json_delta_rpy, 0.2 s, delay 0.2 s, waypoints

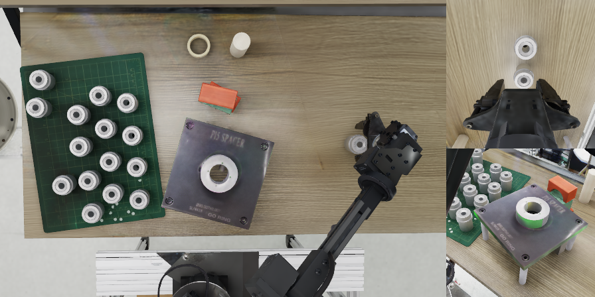R 280 -276 70, 0 -1 -100, -100 1 0, 44. Camera 311 2 866, -5 -5 -100, -1 -100 5

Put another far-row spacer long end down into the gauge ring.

{"arm": {"position": {"x": -3.1, "y": 0.2, "z": -7.4}, "rotation": {"roll": 0.4, "pitch": 0.3, "yaw": 0.1}}}
